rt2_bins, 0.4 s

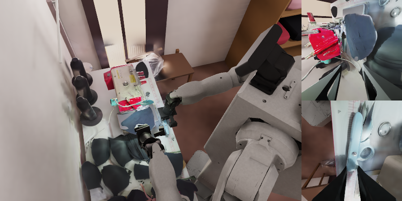R 430 -47 15, 9 18 -98, 53 82 20, 24. L 443 157 191, 72 -33 -61, -52 33 -79, 48. Camera 122 468 1191, 33 -41 -85, -78 -63 0

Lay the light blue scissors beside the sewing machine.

0 130 131 131 130 127 128 141 128 128 128 128 128 128 114
